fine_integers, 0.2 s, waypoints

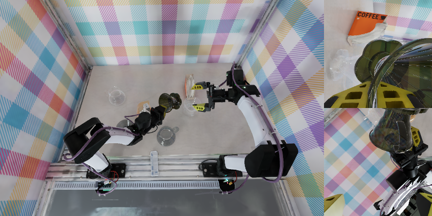R 279 -145 276, 19 92 -35, -69 -13 -71, 74. L 302 -9 133, 76 -62 -19, 23 -2 97, 4. Camera -108 1 854, 50 1 -87, -1 -100 -1
27861,-14505,27626,-17494,8501,3374,7402,30166,-941,13331,15676,8751,5433,448

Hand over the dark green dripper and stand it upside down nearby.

28210,-13217,27264,-17369,8662,3771,7388,30044,-815,18463,13768,8351,5314,0
